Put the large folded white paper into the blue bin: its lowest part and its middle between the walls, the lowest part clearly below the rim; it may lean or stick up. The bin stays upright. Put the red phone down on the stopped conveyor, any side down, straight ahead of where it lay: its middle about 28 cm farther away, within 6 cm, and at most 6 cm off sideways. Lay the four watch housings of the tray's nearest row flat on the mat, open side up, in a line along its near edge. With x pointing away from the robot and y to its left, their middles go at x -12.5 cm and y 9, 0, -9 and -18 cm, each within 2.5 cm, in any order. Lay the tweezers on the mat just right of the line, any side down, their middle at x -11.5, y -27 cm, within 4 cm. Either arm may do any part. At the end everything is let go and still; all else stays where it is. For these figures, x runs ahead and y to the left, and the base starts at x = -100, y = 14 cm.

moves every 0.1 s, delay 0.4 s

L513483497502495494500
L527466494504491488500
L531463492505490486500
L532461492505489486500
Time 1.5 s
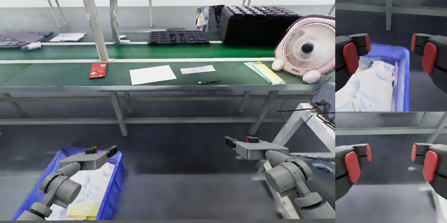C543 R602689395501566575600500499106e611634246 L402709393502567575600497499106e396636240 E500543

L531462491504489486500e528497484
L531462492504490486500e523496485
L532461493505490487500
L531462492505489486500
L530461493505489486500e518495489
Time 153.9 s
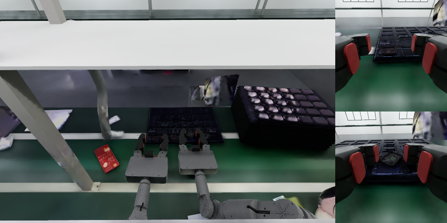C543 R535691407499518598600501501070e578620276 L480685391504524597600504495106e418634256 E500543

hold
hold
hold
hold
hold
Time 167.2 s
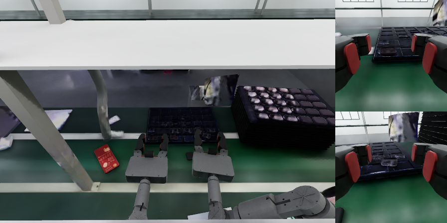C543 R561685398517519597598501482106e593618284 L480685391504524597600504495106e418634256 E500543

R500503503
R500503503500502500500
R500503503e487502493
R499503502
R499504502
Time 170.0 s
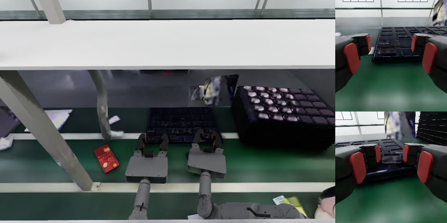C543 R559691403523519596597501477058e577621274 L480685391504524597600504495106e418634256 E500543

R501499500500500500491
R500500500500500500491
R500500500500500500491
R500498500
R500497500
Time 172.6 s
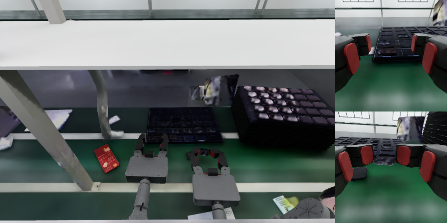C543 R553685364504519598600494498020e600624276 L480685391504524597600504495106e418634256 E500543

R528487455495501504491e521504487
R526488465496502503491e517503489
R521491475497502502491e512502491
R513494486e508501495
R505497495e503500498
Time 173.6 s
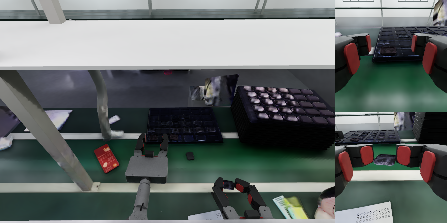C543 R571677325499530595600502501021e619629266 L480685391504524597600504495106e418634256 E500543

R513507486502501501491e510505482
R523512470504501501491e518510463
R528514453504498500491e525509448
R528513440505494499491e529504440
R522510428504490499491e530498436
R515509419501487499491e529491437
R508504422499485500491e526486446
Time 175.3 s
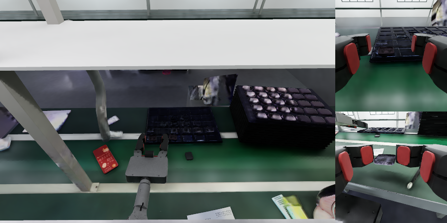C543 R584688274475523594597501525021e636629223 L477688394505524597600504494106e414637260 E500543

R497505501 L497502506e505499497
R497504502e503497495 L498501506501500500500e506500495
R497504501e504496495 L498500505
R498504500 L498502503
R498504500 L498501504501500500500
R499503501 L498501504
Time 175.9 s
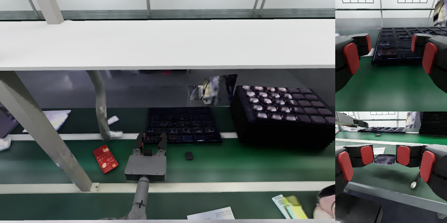C543 R582690275476523594597501525021e635630223 L475688398504523597600505495106e415637261 E500543

R498503501 L499501504
R498503500 L499501503
R498503500 L498501503501500500500
R499503501e503497497 L498502503
R499503501e503497496 L499502503
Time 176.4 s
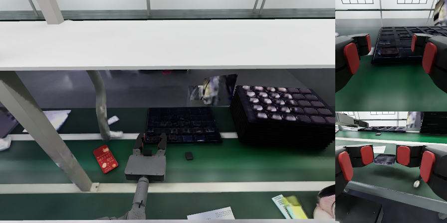C543 R581692275475523594597501525021e635629221 L475691399505523597600505494106e415636262 E500543

R499503499 L500501502
R500504499 L500502502
R500504500 L500502502
R500504500 L500502502
R500502500
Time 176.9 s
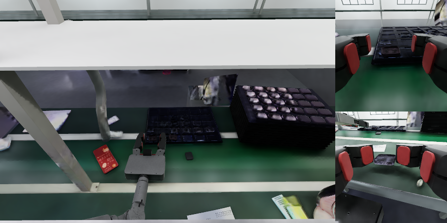C543 R580694275475523594597501525021e634629220 L474692400505522597600505494106e416635264 E500543

hold
hold
hold
hold
R500500500500500500540
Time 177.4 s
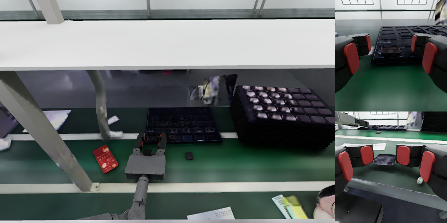C543 R580695275475523594597501525021e634629219 L474693401505522597600505494106e417635265 E500543

R500499499500500500540
R500499499500500500540
R500499499500500500540
R500496499500500500540
R501494499500500500521
R500488499500500500507
R500483499
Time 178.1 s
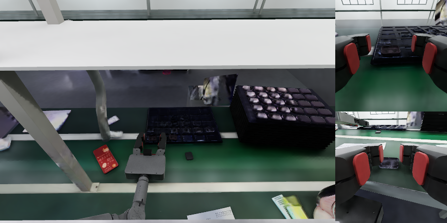C543 R581695275475523594597501525073e634629219 L474693401505522597600505494106e417635265 E500543

R500477500
R501475500e517490502
R501484500e512492500
R500496500
hold
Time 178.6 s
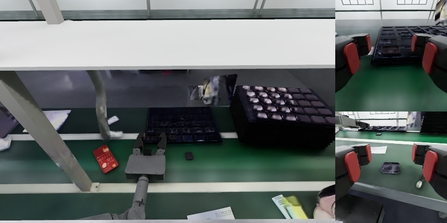C543 R580689274475524594597501525106e637628220 L474693401505522597600505494106e417635265 E500543

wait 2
L499499501500500500492
L499499501500500500492
L500499500500500500489
L500499500500500500481
L500500500500500500484
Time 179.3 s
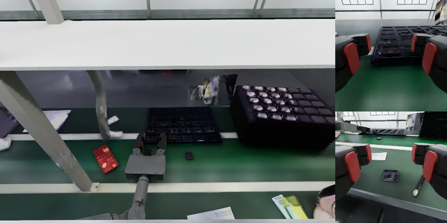C543 R581684275475523594597501525106e640626221 L474693401505522597600504494090e417635265 E500543

L500500500500500501494
L500502500500500501520
L500503500
L500503500500500500508
L500502500
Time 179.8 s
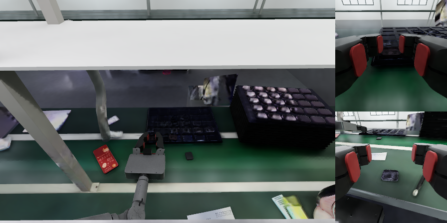C543 R581684275475523594597501525106e640626221 L474692401505521598600504494059e417635265 E500543

hold
hold
L500500500500500500509
hold
hold
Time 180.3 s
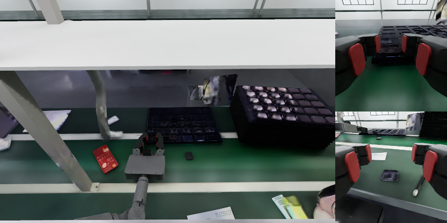C543 R581684275475523594597501525106e640626221 L473693401504522598600505494058e417634266 E500543

hold
L500500500500500500508
L500500500501500500505
hold
Le501501496
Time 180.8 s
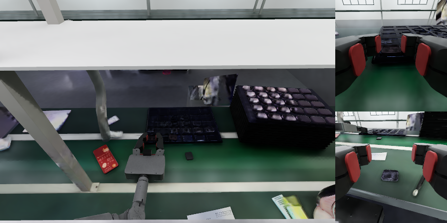C543 R581684275475523594597501525106e640626221 L473693401504522598600505495062e417634266 E500543

L500500500500500500506e500501495
hold
hold
hold
L500500500500500500507
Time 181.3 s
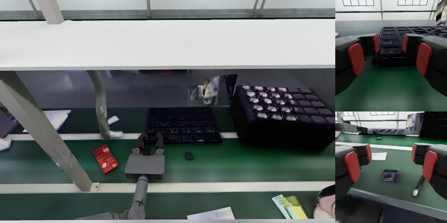C543 R581684275475523594597501525106e640626221 L473693402504521598600505495068e418634266 E500543

L500500500500500500505
hold
hold
L500500500500500500506
hold
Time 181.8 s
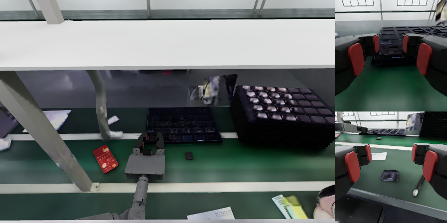C543 R581684275475523594597501525106e640626221 L474693402504521598600505494066e418634265 E500543

hold
hold
L500500500500500500508
hold
hold
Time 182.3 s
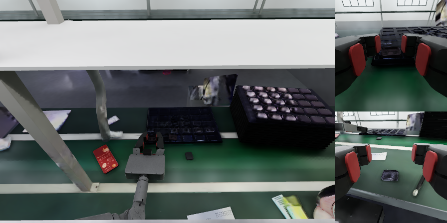C543 R581684275475523594597501525106e640626221 L474693402504520598600505494056e418634265 E500543

L500500500500500500506
hold
hold
L500499500500500500505
L500500500500500500506
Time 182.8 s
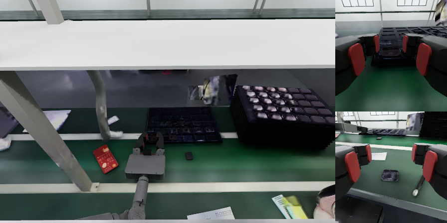C543 R581684275475523594597501525106e640626221 L474693402505520598600505494068e418634265 E500543

hold
hold
L500499500500500500508
hold
hold
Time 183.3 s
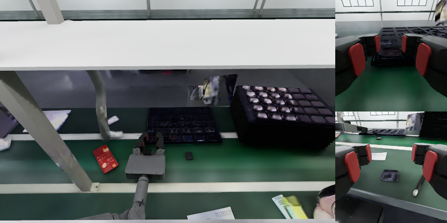C543 R581684275475523594597501525106e640626221 L474693402505520598600505494056e418634265 E500543

L500500500500500500507
L500500500500500500506
hold
hold
L500500500500500500510
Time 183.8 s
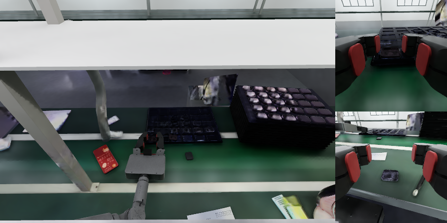C543 R581684275475523594597501525106e640626221 L474693402505520598600505494068e418634265 E500543

hold
hold
L500499500500500500506
hold
hold
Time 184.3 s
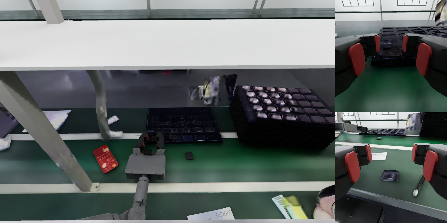C543 R581684275475523594597501525106e640626221 L474693402505520598600505494054e418634265 E500543

L500500500500500500505
L500500500500500500505
hold
hold
L500500500500500500508
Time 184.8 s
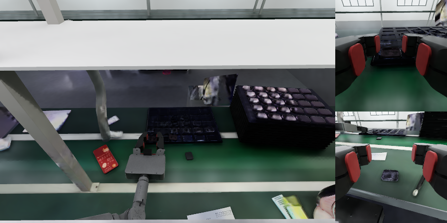C543 R581684275475523594597501525106e640626221 L474693402505520598600505494068e418634265 E500543

hold
hold
L500500500500500500510
hold
hold
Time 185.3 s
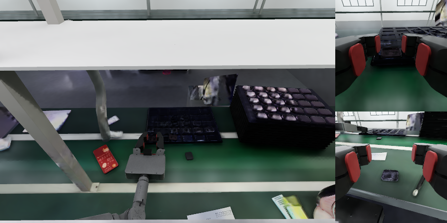C543 R581684275475523594597501525106e640626221 L474693402505520598600505494057e418634265 E500543

L500500500500500500509
hold
hold
L500499500500500500507
hold
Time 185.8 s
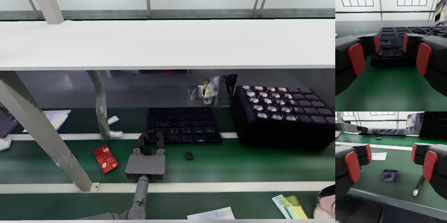C543 R581684275475523594597501525106e640626221 L474693402505520598600505494067e418634265 E500543

hold
L500500500500500500505
L500500500500500500507
hold
hold
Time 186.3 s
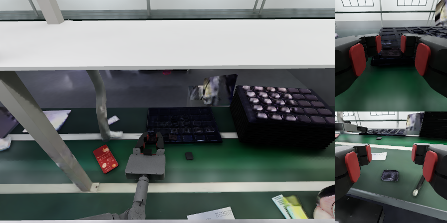C543 R581684275475523594597501525106e640626221 L474693402505520598600505494063e418634265 E500543

L500500500500500500507
hold
hold
L500500500500500500509
hold
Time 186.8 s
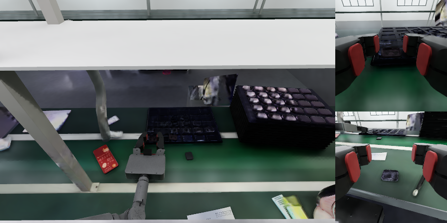C543 R581684275475523594597501525106e640626221 L474693402505520598600505494066e418634265 E500543

hold
L500500500500500500507
hold
hold
L499500500500500500506
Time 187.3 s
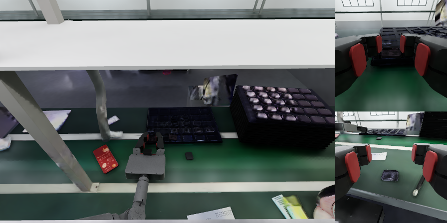C543 R581684275475523594597501525106e640626221 L474693402505520598600505494069e418634265 E500543

L500500500500500500507
hold
hold
L499500500500500500507
hold
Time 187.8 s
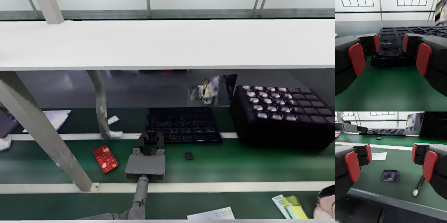C543 R581684275475523594597501525106e640626221 L474693402505520598600505494061e418634265 E500543

hold
L500500500500500500507
hold
hold
L500500500500500500505
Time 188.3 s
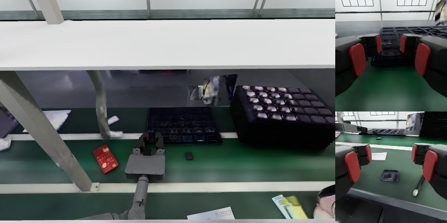C543 R581684275475523594597501525106e640626221 L474693402505520598600505494068e418634265 E500543

L501499500500500500506
hold
hold
L500500500500500500507
hold
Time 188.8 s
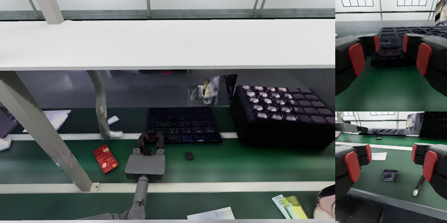C543 R581684275475523594597501525106e640626221 L474693402505520598600505494060e418634265 E500543

hold
L500500500500500500506
L500500500500500500506
hold
hold
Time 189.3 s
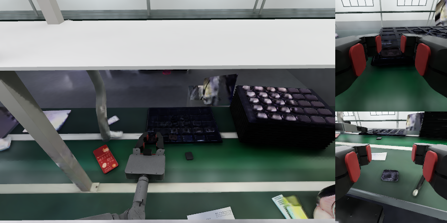C543 R581684275475523594597501525106e640626221 L474693402505520598600505494064e418634265 E500543

L499500500500500500506
hold
hold
L500500500500500500506
L500500499500500500460
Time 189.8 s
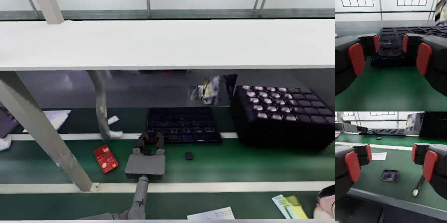C543 R581684275475523594597501525106e640626221 L474693402505520598600505494066e418634265 E500543

L500501498500500500460
L500501499500500500487
L500500500500500500473
L500500502
L500500503
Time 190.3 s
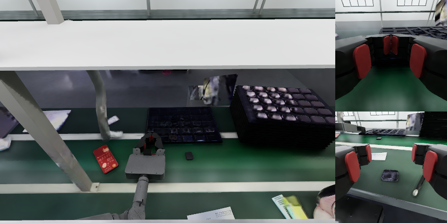C543 R581684275475523594597501525106e640626221 L474692402505520598600505494029e418634265 E500543

L500500503
L501499504
L501499503
hold
L500497501
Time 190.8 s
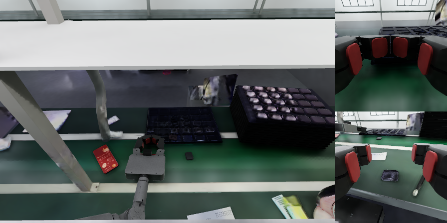C543 R581684275475523594597501525106e640626221 L474693402505521598600505494001e419634266 E500543

L499494500
L500489499
L500488498
L499483496
L499476494
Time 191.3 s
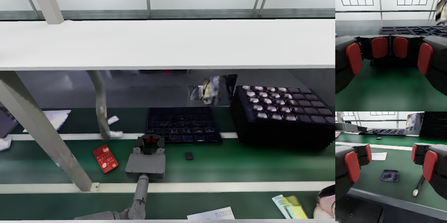C543 R581684275475523594597501525106e640626221 L474691404505521598600505494001e418634265 E500543

L499487496
L500499498
hold
hold
hold
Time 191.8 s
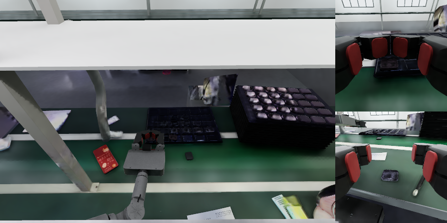C543 R580684275475523594597501525106e640626221 L474682402505520598600505494001e414637260 E500543

hold
L498504498500500500540
L497507497500501499540
L498508497500501499540
L499507497500501500529
L500506497500501500534
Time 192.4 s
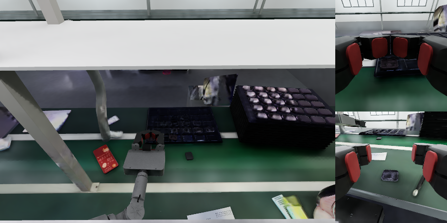C543 R581684275475523594597501525106e640626221 L474683402505520598600505494003e414637259 E500543

L499506498500501500506
L499505499
L500505499500500500493
L500505500
L500505500500500500514
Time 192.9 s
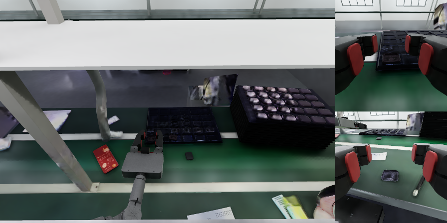C543 R581684275475523594597501525106e640626221 L472687400506521598600504493075e412638259 E500543

L500503500
L500503500500500500506
L500502500
L501502500
L501503500
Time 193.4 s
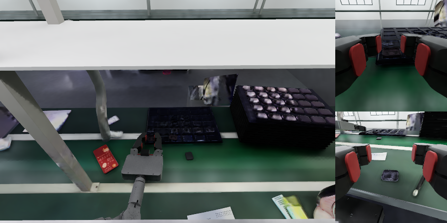C543 R581684275475523594597501525106e640626221 L472691399506521597600504493069e412637260 E500543

L500503500
L500503500
L500503500
L500503500500500500508
L500503500
